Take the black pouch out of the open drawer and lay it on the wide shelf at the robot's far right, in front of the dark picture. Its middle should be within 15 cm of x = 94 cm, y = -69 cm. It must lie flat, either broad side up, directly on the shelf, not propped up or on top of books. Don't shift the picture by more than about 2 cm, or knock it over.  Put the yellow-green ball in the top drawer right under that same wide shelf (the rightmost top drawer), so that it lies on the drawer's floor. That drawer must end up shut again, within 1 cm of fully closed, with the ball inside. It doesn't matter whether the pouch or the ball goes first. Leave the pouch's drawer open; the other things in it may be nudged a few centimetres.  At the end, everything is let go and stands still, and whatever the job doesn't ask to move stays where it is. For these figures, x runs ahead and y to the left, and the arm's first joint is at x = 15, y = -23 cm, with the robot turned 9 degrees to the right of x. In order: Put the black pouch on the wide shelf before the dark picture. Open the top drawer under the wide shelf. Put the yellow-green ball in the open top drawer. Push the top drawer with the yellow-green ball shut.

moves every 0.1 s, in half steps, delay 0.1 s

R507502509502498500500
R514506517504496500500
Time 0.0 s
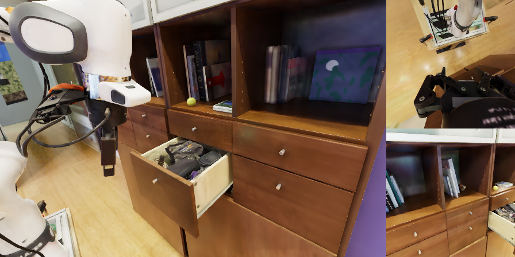C523 R444561348476597500465491593088e346483320

R534514543508488497500
R555520567512480495500
R580532599518472494500
R598538617522466496500
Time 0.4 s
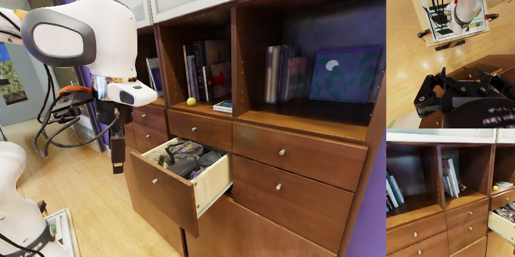C523 R449564355479598503458488590088e351481321

R613546628524464496500
R621554629524462498500
R624564625522464498500
R626570621520466498500
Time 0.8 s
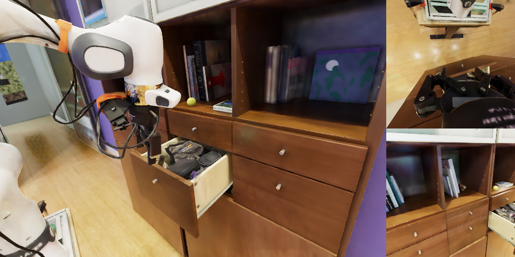C523 R463572375481598511442480579088e367477327

R618568605518470496500
R609564592516474496500
R585548568512480497500
R567532548508486497500
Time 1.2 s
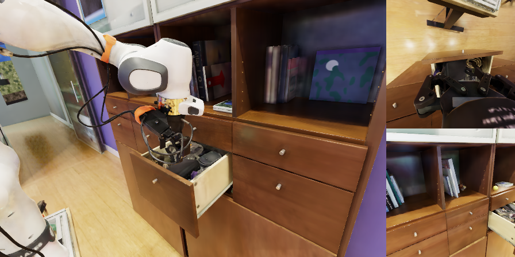C523 R477582389481597516431475568088e383476337

R545512528506492497500
R530498515506496497500
R521492510506498497500
R517490506
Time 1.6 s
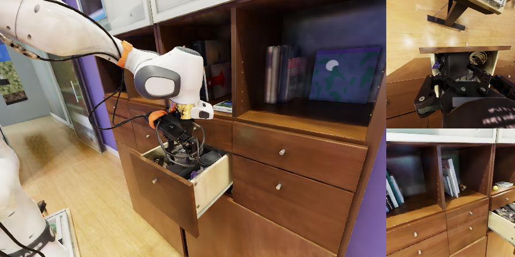C523 R481585392480597516430475566088e389476342

R513492507
R511494507
R511496505
R508498503
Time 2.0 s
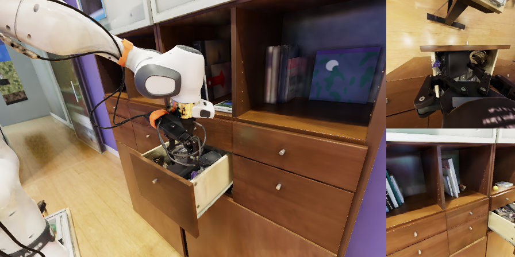C523 R482584392481597517429474566088e389476342

R504500502
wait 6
R502512502
R502526504
R501554506500500502500
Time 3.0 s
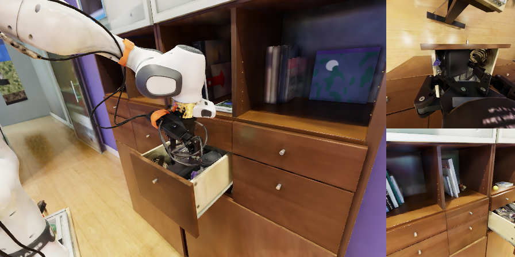C523 R483585393481597518429474565088e391477343

R499578506502498504500
R494582505
R492578501502500504500
R490562501502500504500
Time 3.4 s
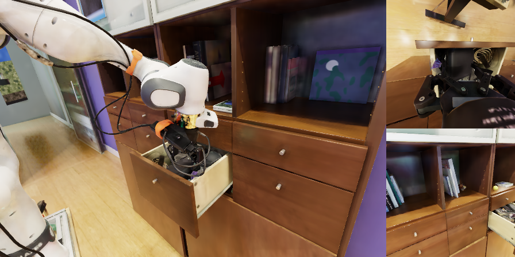C523 R483595394480596519429472565088e395478347

R488550501
R486536501504500504500
R486528503505500506500
R482516506507500507500
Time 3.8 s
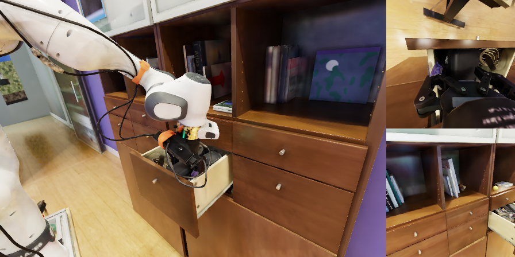C523 R483602395478595520430470565088e398479349

R479506508509500509500
R479494508511500513500
R474486506516498519500
R474478504521498526500
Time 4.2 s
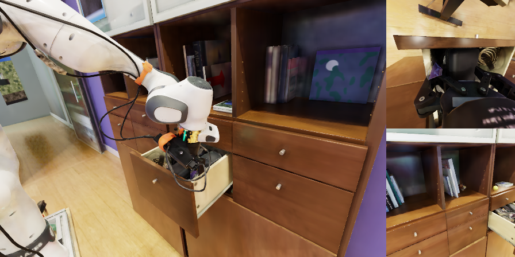C523 R481602397475593526431464563088e399480350

R478470504523498530500
R480464504525498534500
R480460506525498536500
R479462510527496536500
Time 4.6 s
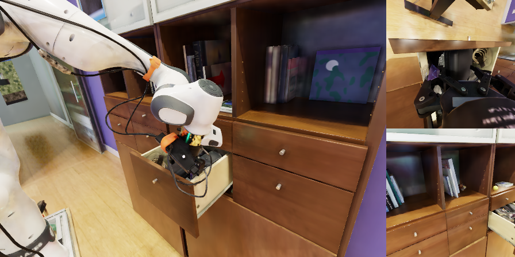C523 R480598398463586537437448558088e403481351

R475464514528496538500
R477472512525496534486
R479478510521496528486
R484484504514496523465
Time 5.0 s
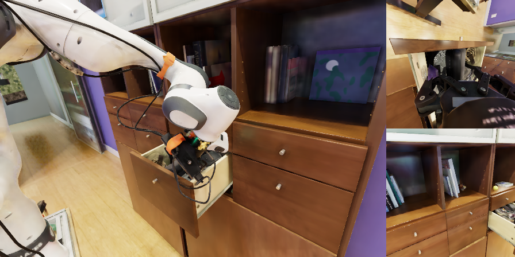C523 R479594398453575547445434550075e408483352

R492488497510496517475
R495488492507496515461
R497488490505498514471
R495488492505498512460
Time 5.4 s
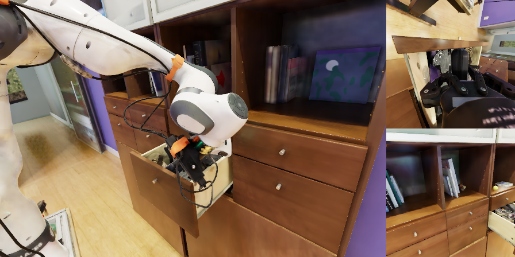C523 R480594398449571549447430548044e411485353

R492488497505498510460
R492490497503498508461
R490490497503498508461
R489490495501498506462
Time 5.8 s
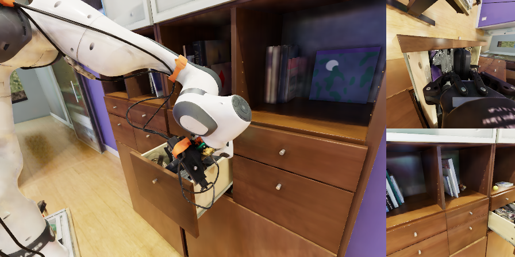C523 R480594398448570549448429547038e413486353

R489490495501498506490
R489490495501500506490
R492492497
R496494498
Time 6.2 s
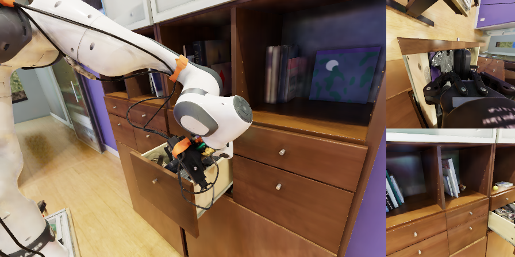C523 R479593397446568549449427546037e413486353

R498496502
R498496502
hold
hold
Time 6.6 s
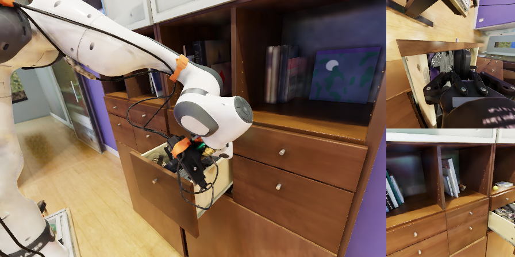C523 R479593397446568550450427546037e413486353

hold
hold
R504486498
R508474495
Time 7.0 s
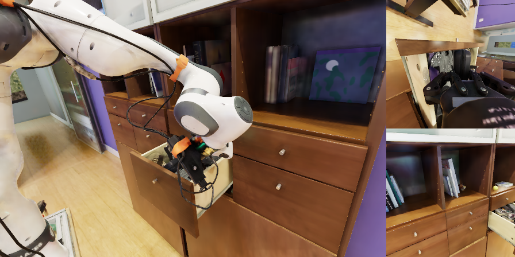C523 R479593397446568550450427546037e413486353

R521440488
R531412483
R546386472502510500490
R555372463502520500490
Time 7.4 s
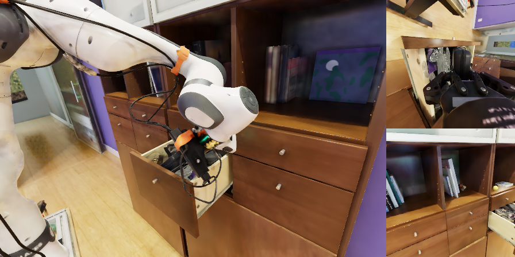C523 R483583396446567550451426546037e413485351

R565362448504536502490
R575356441506548503490
R583354442511556505490
R589356445513560505490
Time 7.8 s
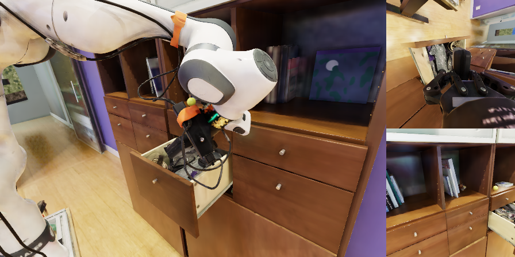C523 R494562387457566561462425554037e410483346

R600370452513564505490
R611382459512566503490
R630404468512568503490
R648424476510572501490
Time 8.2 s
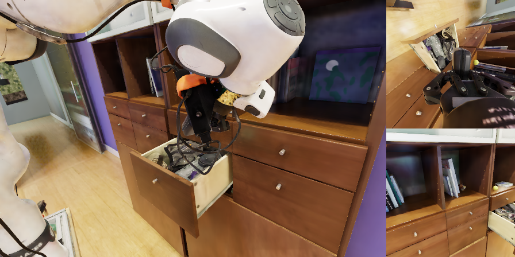C523 R510543379478561576483421559037e408482342

R665446482510574499490
R675462485510576499490
R684474487510576499490
R687478484508576499490
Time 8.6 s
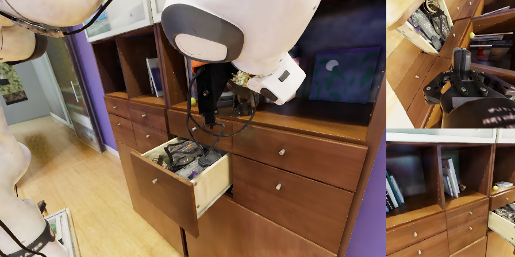C523 R532534376508557582505418557037e410483341

R684484493508572499490
R681488503506570499490
R669500526506560497490
R659512541504552498490
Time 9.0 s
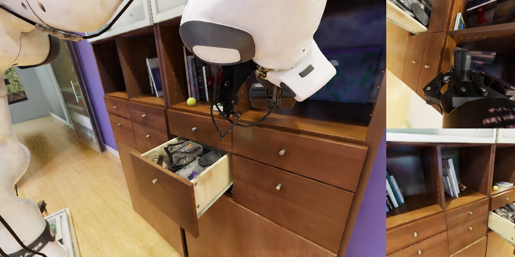C523 R559530376538554575524416548037e416487346

R646526560502544498490
R641536569500538498490
R627538566500532498490
R614538560498528498490
